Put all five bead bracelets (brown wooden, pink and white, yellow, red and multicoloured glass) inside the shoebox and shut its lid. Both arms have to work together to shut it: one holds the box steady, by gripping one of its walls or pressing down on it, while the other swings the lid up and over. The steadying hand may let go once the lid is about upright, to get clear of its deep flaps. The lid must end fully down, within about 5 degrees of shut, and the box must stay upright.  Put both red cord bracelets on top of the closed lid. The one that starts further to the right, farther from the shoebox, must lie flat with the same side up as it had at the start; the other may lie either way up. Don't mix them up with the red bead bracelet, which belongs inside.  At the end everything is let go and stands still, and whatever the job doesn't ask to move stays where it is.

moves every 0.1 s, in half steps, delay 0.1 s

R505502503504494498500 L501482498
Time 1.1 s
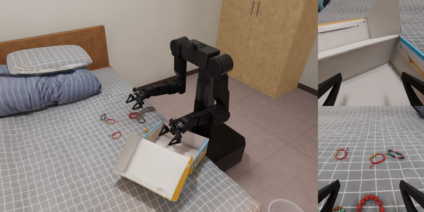C535 R443749610423538449445501584099e536745687 L506747514423535447443501582099e612744573

R510506507509488497500 L501464498
R511506512519474494500 L506416477507498497500
R509504516530460491500 L514380454514494490500
R505500518536454493500 L522352421516486484500
R498494511533452494500 L525362413525484478500
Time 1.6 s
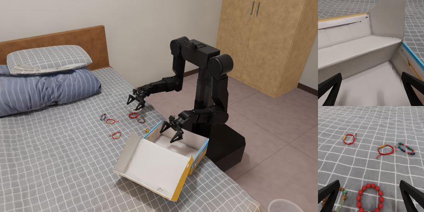C535 R447754611440553440427495568099e528741695 L509736510430552451441497581099e608742564

R495490504533452494500 L526386409529484476460
R494502508536454490500 L530406407531482473460
R494514513537454489500 L532432406536482469465
R492522516538454490500 L549452393527488450486e606186216
R490522515539454488500 L556462386533484445500e558198307
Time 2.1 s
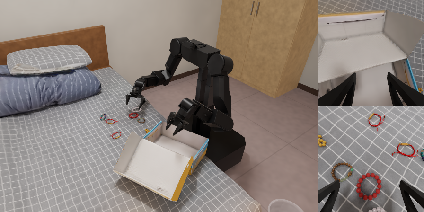C535 R451753611475575438404489526099e504731705 L515713492449580469431483570050e602717521

R490522515539456488500 L559462373533478448500
R485522514539456488500 L558474365530476455500
R489526517538456487500 L553492372535478459500
R483554515527476492500 L561516360533476459500
R483582515515494496500e473482486 L568524343526474465500
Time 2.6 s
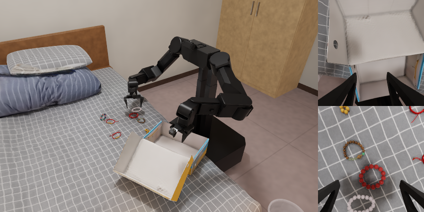C535 R451756611505591458402496481099e482719700 L525706468486599498420489559049e604663495

R496582517511500495500e492494497 L559554373516478477500
R501562520511500495500 L541576404505486486500e438488499
R488524514 L520566453502492494500e460498499
R490514510 L521548476497496491500
R494508508 L500516490
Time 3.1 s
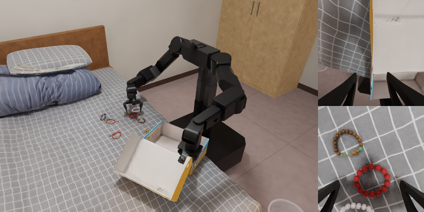C535 R451768613508592463402500479099e480718698 L536718446499600508413495550049e593652494

R494508508 L497510501
R493506507 L495508504
R493506507 L495508504
R495504504 L495510504
R496502502 L495508504
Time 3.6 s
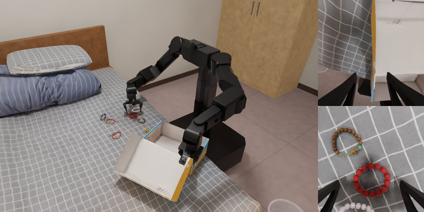C535 R451769613508593463402500479099e480718698 L536718445498600507413495549049e593652494

L496508502
L499504502
hold
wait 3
R501506503502504501500
R501512503502508501500
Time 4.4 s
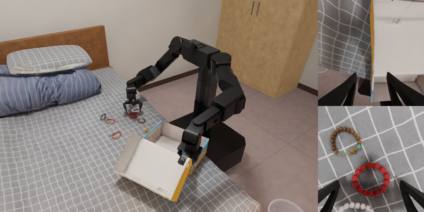C535 R450769613507593464402500480099e480718698 L535719446499600507413495550049e592653494

R508516503500508500500
R512518503498508499500
R521522502498508496500
R522522500
R521520495
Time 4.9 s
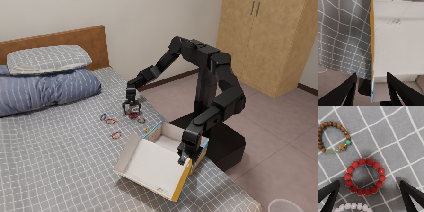C535 R448771615502594465401498488099e481718699 L535719446499600507413495550049e592653494

R521518495
R521522497
R520526499
R522528500
R522528500
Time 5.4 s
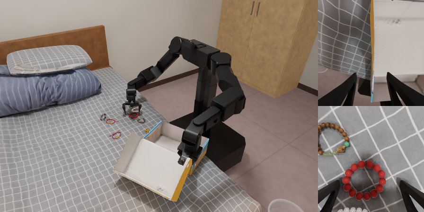C535 R447773614502593463401497489099e482719699 L535719446499600507413495550049e592653494

R522528500
R522530500
R523530501
R524530500
R524530500
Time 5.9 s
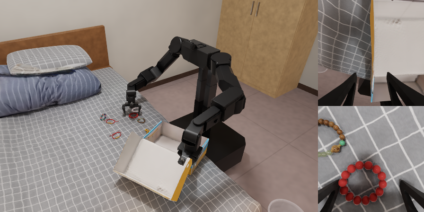C535 R447776614501593463401497489099e482720698 L535719446499600507413495550049e592653494

R500500500500500500500
hold
hold
R503504499
R503502499500500500460
R503502499500500500460
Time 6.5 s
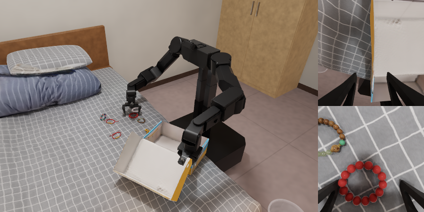C535 R447776614501593463401496488092e482720698 L535719446499600507413495550049e592653494

R506502499498500499460
R506502499498500499460
R506502499500500500460
R503502499500498500460
R504500498
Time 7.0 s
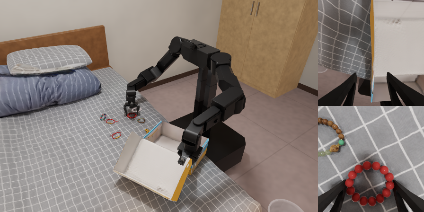C535 R447776614501593463401496489076e482720698 L535719446499600507413495550049e592653494

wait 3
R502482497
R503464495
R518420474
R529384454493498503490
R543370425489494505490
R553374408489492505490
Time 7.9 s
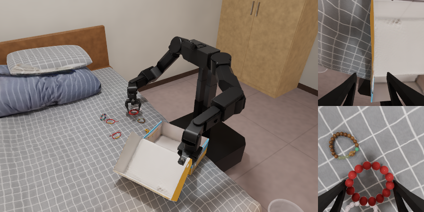C535 R452764612503594467400500490076e481720697 L535719446499600507413495550049e592653494

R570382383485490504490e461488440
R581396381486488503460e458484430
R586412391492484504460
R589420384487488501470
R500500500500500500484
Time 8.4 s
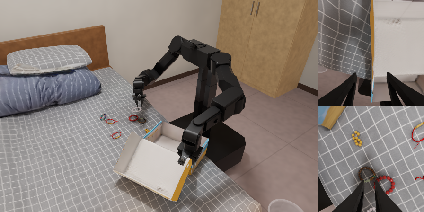C535 R467742588504593462401500488008e476719684 L535719446499600507413495550049e592653494

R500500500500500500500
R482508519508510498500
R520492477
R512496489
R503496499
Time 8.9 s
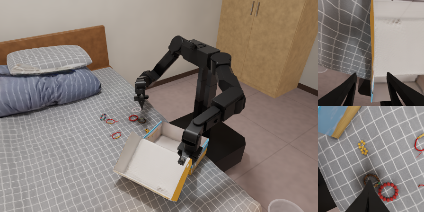C535 R469741585505592462401500488000e476720679 L535719446499600507413495550049e592653494

R503496499
R490500515500498500540
R476504528500498500540
R442524564502488501540e459438571
R414542594503480502540e447410589
R390582612514480507540
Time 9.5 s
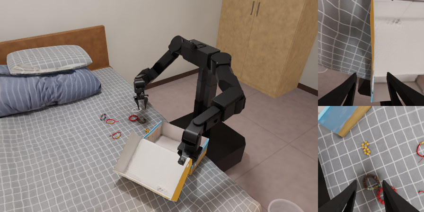C535 R467743590510590458403500476049e473716684 L535719446499600507413495550049e592653494

R405598590511482502540
R445610549510492500527
R466606528509504497513
R487578513505506496500
R505560503503504495500
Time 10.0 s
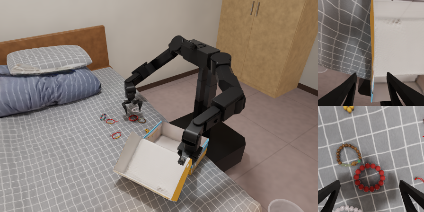C535 R451763604511592463406497465098e469708693 L535719446499600507413495550049e592653494

R509536504
R505520506
R505512503
R505512503
R505512503
R505512503
R505510503
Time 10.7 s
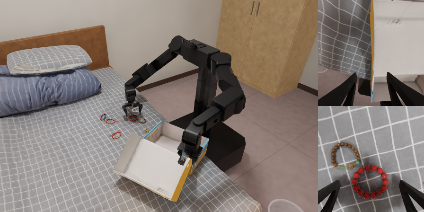C535 R452768604512592464406498465098e470710691 L535719446499600507413495550049e592653494

R503506502
hold
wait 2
R501506503
R499512504
R498516506503500499500
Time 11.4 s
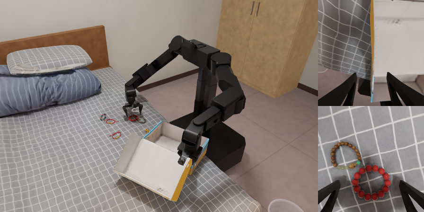C535 R452769604512592464406499466098e470710691 L535719446499600507413495550049e592653494

R497516508
R498514506503502499500
R497514508
R499516504
R501516503
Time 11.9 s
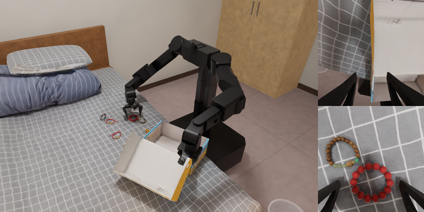C535 R451773606512593465406500467098e470711691 L535719446499600507413495550049e592653494

R502512501
R502512501
R501512503
R502514501
R502514501
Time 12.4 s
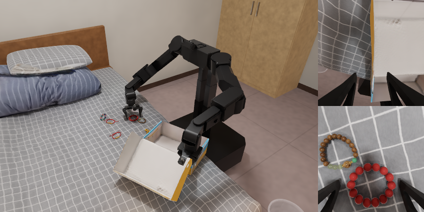C535 R451775606512593465406500467098e471711691 L535719446499600507413495550049e592653494

R502514501
R500500500
R500500500500500500500
hold
hold
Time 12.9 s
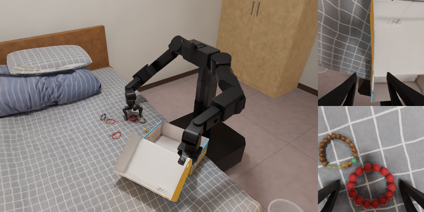C535 R451776605512593465406500466098e471712690 L535719446499600507413495550049e592653494

R499500502500500500460
R499500502500500500460
R499500502500500500460
R499500502500500500460
R499500502500500500460
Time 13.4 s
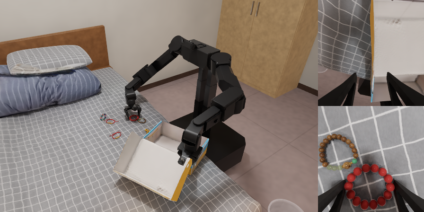C535 R451776605512593464406500466077e471712690 L535719446499600507413495550049e592653494

R499500502500500500460
R500480500
R501460498
R517416475
R526376455495498504490
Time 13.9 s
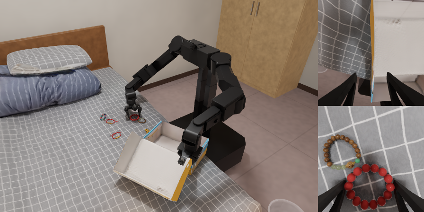C535 R453774606514593467405503468077e471712690 L535719446499600507413495550049e592653494

R542360427488494507490
R549356407484492506490
R570370390482490505490
R586382377481488504490
R597396375481488499490e471482408
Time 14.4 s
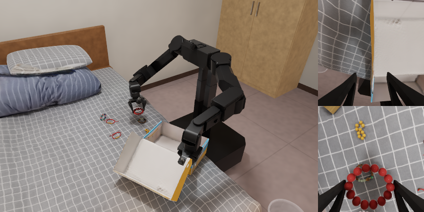C535 R465749590514593465405502469077e469711683 L535719446499600507413495550049e592653494

R595406378483488500490e465470402
R590418385487486505490
R599428379486488500490
R606444376486488500490e504484377
R596452379486492500490e503470379
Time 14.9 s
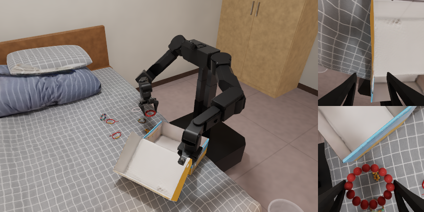C535 R488734562519589458407503464077e467710658 L535719446499600507413495550049e592653494

R586472384491492503490
R587492383491494499490
R590520385494496498490
R581536388494498498490e548486394
R568570404497498498490e548490414
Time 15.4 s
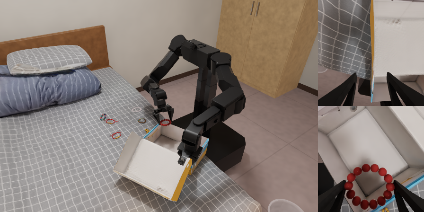C535 R512733533523584450409500459077e476709631 L535719446499600507413495550049e592653494

R550596420499498502490
R529620447
R519642472
R508638496507502500490
R497614501507502500490
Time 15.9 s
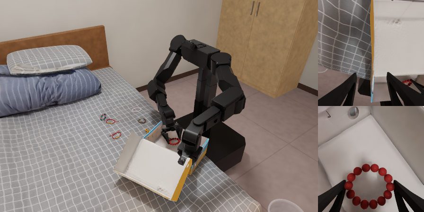C535 R523758517524581447409499458077e487710616 L535719446499600507413495550049e592653494

R496568499
R498540499
R504514498500500500516
R506504499500500500516
R507498497498500499515
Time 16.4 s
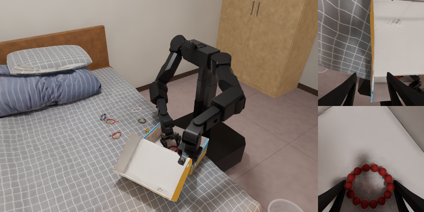C535 R522771517523583449409500459083e491712614 L535719446499600507413495550049e592653494

R507496497
R508498498
R507496497
R507496497
R505496496
R504496498
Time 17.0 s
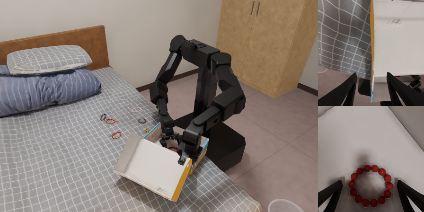C535 R523771517523583449409500458091e491712614 L535719446499600507413495550049e592653494

hold
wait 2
R500482500
R499464502
R499412502
R491374506498500499500
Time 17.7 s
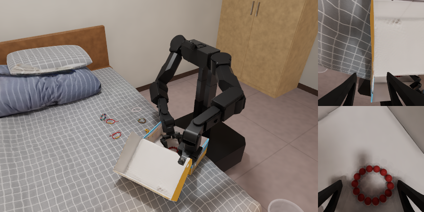C535 R524768518523584451409500459091e491712615 L535719446499600507413495550049e592653494

R467356524496504502500
R451350537495506504500
R440374570498504503500
R431398591499504504500
R421428609501506506500
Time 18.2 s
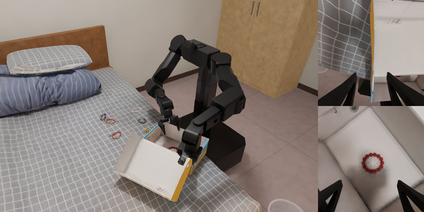C535 R518742529521587454407502463091e481710625 L535719446499600507413495550049e592653494

R418446614501508506500e422474607
R422466619502508504460e425468614
R417482622505506511460
R421496623506506509460
R427506625507508504480
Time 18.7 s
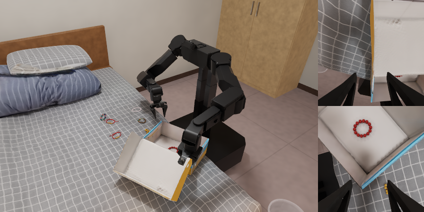C535 R499735557514589458405501470049e466707651 L535719446499600507413495550049e592653494

R429524626508510503500e465460633
R431538627509508501500e473454632
R429550626511506505500
R431552615507508504500
R445580605506506502500
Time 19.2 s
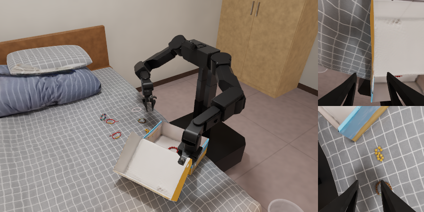C535 R482744585509592462403500476036e460700679 L535719446499600507413495550049e592653494

R448596595508506503500
R461606561509506501500
R474608535509506501500
R486580517507504500500
R494552508504504498500
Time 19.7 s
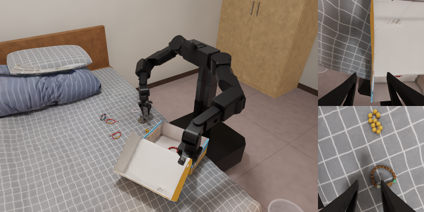C535 R475765599507593463402499478036e464701692 L535719446499600507413495550049e592653494

R496522499
R494512505
R495506504
R496506502
R496506502
R496506502
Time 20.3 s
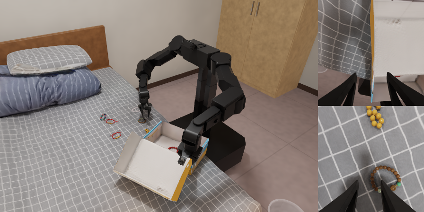C535 R475769599508593463402500479036e464702691 L535719446499600507413495550049e592653494

R499504502
hold
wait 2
R499506502
R499512502
R499516502
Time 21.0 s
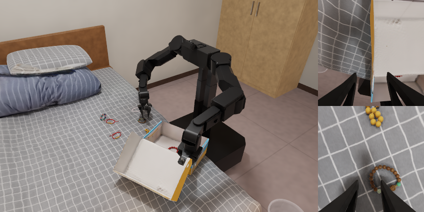C535 R474770599507593464402500479036e465703691 L535719446499600507413495550049e592653494

R502518501503500499500
R502516501
R500516500
R501518503
R501514503
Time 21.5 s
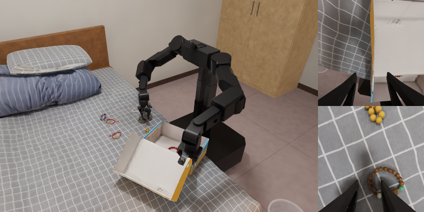C535 R474773599507593464402500479036e465704690 L535719446499600507413495550049e592653494

R501512503
R499512502
R499514502
R503516502
R502516501
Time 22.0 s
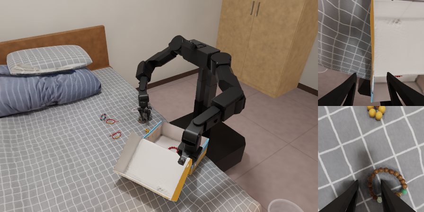C535 R474776599507593464402500479036e465705689 L535719446499600507413495550049e592653494

R500500500500500500500
hold
hold
hold
R501500498500500500464
R501500498500500500464
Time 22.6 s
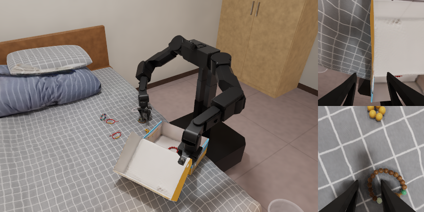C535 R474776598507593464402499479029e465705689 L535719446499600507413495550049e592653494

R498500499500500500478
R497500501500500500494
R497500501500500500494
R497500501500500500494
R497480501
R498462499
R506414487497502501494
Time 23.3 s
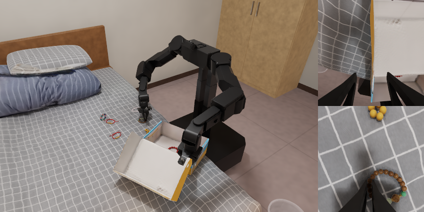C535 R474776599508593465402500479007e465704689 L535719446499600507413495550049e592653494

R511370473
R512338447489502505494
R517338436491506506494
R541350422491506503494
R560356405488504499494
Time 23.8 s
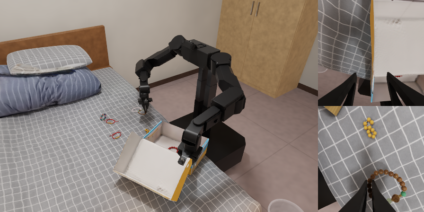C535 R476751593503595469401500489007e462700685 L535719446499600507413495550049e592653494

R566366395488506499494
R559376395489508502494
R565392387491508503494e483456351
R564404384493510503494e478416340
R565430382498508506494
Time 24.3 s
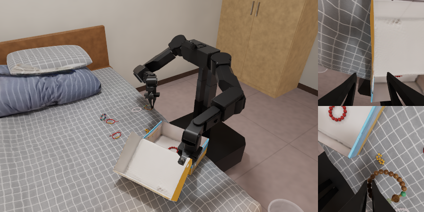C535 R490726569501594466400502503007e460698655 L535719446499600507413495550049e592653494

R565458380501512506494
R564506381501516503494e547462356
R557530384502516504494
R540570406505516503494
R532600420503516502494
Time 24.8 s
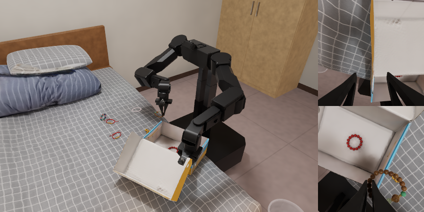C535 R507723540496594466401501515007e468688621 L535719446499600507413495550049e592653494

R521634454507518497494e557546459
R514648473508516498494e554552474
R502640487506510502494
R503640492504508501494
R502624504506504499494
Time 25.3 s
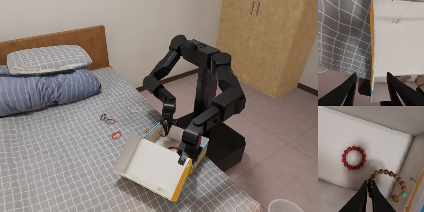C535 R512753529492594467403501525007e482699611 L535719446499600507413495550049e592653494

R497600505
R494562501
R499542502
R504518501501500498516
R507506500501500498516
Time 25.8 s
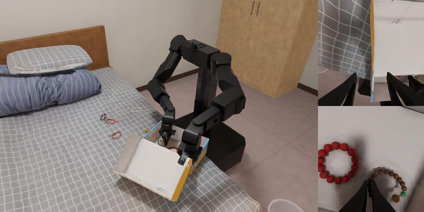C535 R511772529491595469404500527008e489707612 L535719446499600507413495550049e592653494

R506500499500500500514
R506500499
R507500500
R507500500
R504500501
R504500501
R504500501
R503500499
R503498499
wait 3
R500478500
R500458500
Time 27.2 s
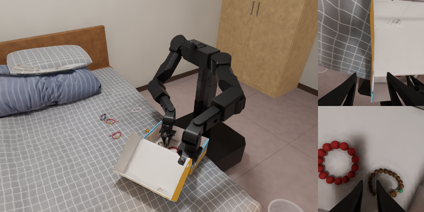C535 R511772529491595470404499528022e488707612 L535719446499600507413495550049e592653494

R501404496494490498500
R485360494490482500500
R462332503486472503500
R453334519486468503500
R432360550484462502500
